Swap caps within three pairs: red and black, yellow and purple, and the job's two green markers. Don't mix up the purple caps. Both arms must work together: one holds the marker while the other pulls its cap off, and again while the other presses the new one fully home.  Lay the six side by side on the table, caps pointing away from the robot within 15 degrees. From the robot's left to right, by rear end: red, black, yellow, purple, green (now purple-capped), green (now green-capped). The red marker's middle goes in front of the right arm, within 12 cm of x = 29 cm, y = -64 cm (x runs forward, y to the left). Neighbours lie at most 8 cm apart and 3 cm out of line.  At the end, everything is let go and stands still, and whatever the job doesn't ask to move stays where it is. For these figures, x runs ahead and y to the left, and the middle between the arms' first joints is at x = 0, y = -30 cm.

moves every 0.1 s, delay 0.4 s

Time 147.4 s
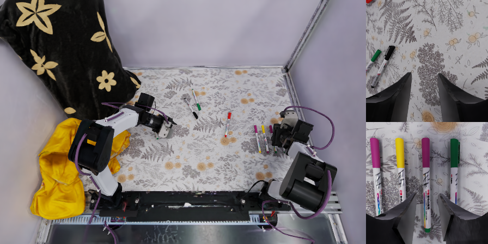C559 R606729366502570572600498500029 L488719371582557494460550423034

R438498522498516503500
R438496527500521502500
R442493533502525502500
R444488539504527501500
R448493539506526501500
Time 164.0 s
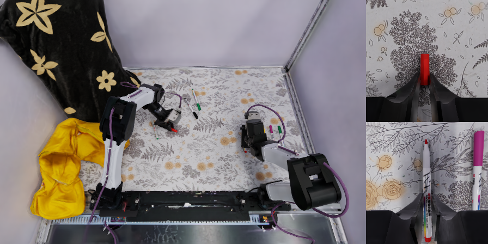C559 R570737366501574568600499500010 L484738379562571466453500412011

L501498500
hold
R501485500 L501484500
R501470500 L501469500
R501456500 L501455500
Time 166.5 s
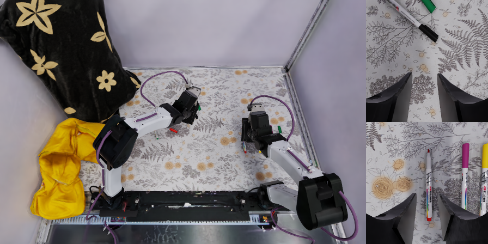C559 R569722366500573568600500500028 L505720389526574563594497465032

L487533509503469509500
L477523500502483511500
L483505503505490509500
L488494507508494506500
L491492509508495505500
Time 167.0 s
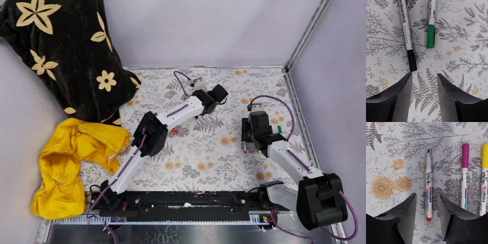C559 R569722366500573568600500501028 L516725399483575564594494533032

L491494508508496505500
L492494508508496506500
L493496508507497505500
L494497506506498505500
L496500504504499504500
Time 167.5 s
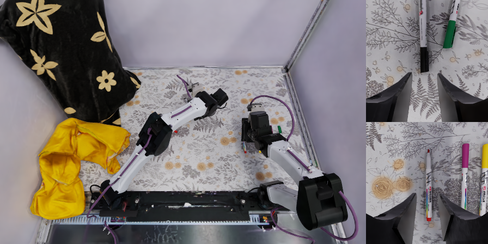C559 R569722366500573568600500501028 L513730398474576560591499542032

L497501503502500503500
L499503501
L500503501
hold
hold
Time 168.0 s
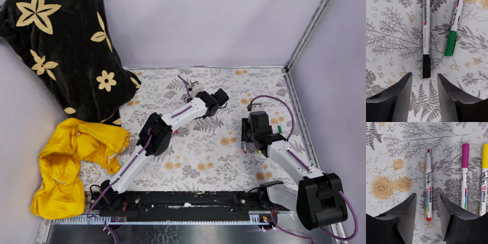C559 R569722366500573568600500501028 L511728399469571564590500544032

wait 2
L502508500
L502516501
L502522501500501498500
L500527499
L499526498
L502517499
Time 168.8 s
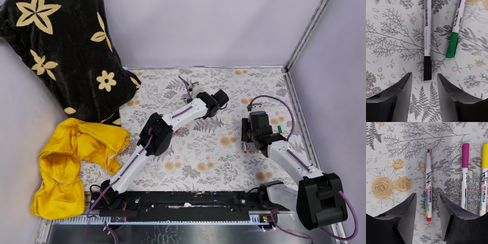C559 R569722366500573568600500501028 L511729400468570564590500544032

L502512499
L500511498
L498511497
L498510496
L498510496497501501500
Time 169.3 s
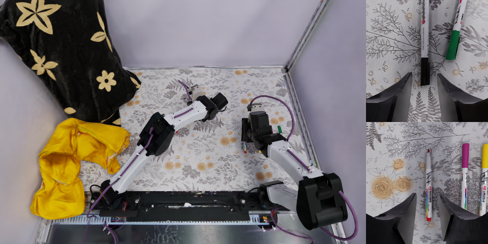C559 R569722366500573568600500501028 L512734401469569565590498544032

L497510495497501502500
L497509496497501501500
L499506497
L500503498
hold
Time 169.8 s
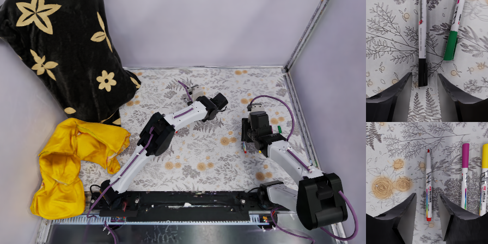C559 R569722366500573568600500501028 L512735401470569565590498544032

hold
hold
hold
hold
L500498500501500500468
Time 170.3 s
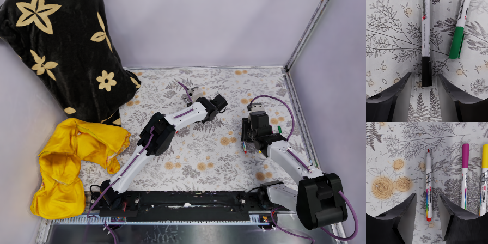C559 R569722366500573568600500501028 L511737400470571564590500543032

L500498500501500500468
L500498500501500500480
L500498500501500500489
L500498501501500500489
L500498500500500500489
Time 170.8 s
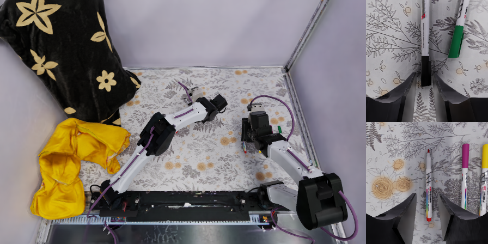C559 R569722366500573568600500501029 L512738400470571564590500543016

L500481500
L499464500
L500448499
L501434501
L498447496502507501490
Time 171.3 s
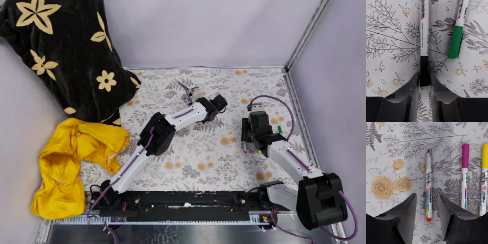C559 R569722366500573568600500501029 L512738400470570564590499543012

L491467490503514504490
L484485481505530509490
L491482484511544507490
L504473490517556503490
L518464500521563499490
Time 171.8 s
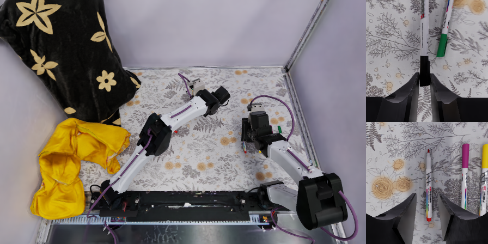C559 R569722366500573568600500501029 L512725400471570565591500541012

L525462505522567499490
L525466505522569501490
L522468503522570502490
L518468501522570502490
R488499500498495503518 L517467496523571502490
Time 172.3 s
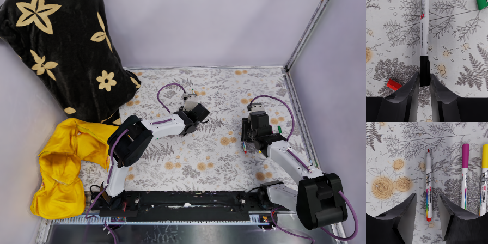C559 R569722366500573568600500501029 L498729386497568573598517489012

R477498500497489505518 L518467491523573502490
R451495501494475511513 L516469486522574503490
R429490502492463516500 L513472480521574504490
R409486502490452521500 L508477473520574505490
R401486498489447524500 L503484465517573506490
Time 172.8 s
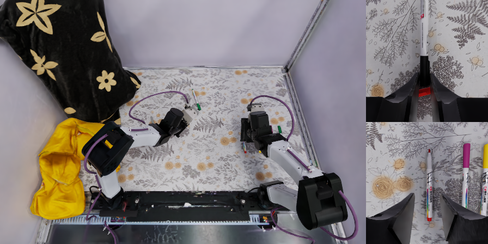C559 R568723366498574567600501502040 L494729382547563562562527426012

R398487493487444526500 L504484468514562504490
R398486488487443526500 L506482473511551501490
R409487485489449524500 L508486478506535498490
R421488482490456522500 L508490483502523497490
R442496479493469516500 L507492490499513496490
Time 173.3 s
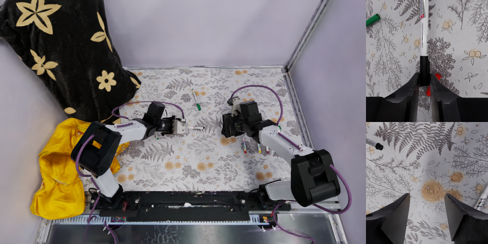C559 R543721370457576550588522542046 L492727376575563522490544411012

R458504479494480511500 L507491496498508495490
R470510480496488506500 L508490500498505495490
R474511486498493505500 L509489502498504495490
R481508490499496504500 L508490502498503495490
R488504491498497503500 L505494499498502496490
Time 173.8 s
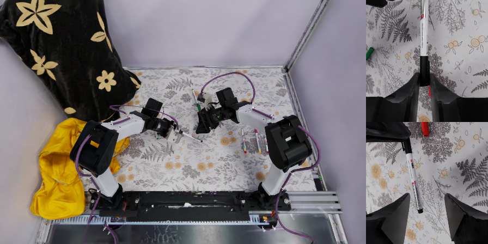C559 R513721370425565510549545574046 L491725370576565501459550423012

R494501491497498502500 L502498497498501498490
R496500491496499502500 L501500498
R497501491496499501500
R497501490496499501500
R497501490496498501500
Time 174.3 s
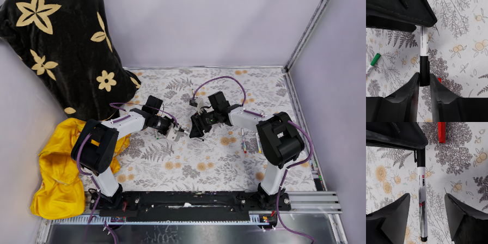C559 R506724368422562505542546578046 L493722371579562498458551425012

R498501491496498501500
R499500495
R500501497
R501502498
R502502499
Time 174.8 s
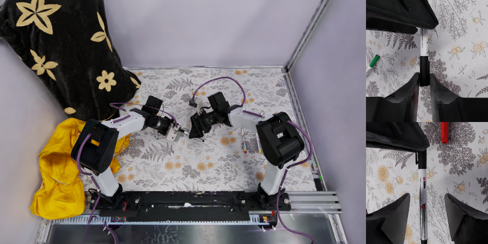C559 R505724367421561504541548578046 L493722370579561497458550424012

R502501499
R501501500
hold
hold
hold
